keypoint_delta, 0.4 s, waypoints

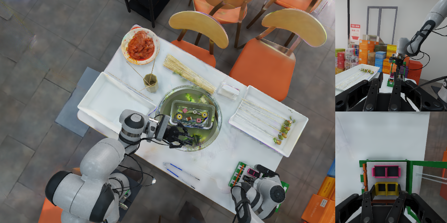R 454 1399 -195, 1 100 2, 89 0 -46, 58. L 106 1188 20, 94 4 -35, -35 -12 -93, 31. Camera 1475, 0 99 14, 100 0 0

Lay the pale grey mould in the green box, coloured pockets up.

R508514490501499497494500502 L500500500502500504499499496
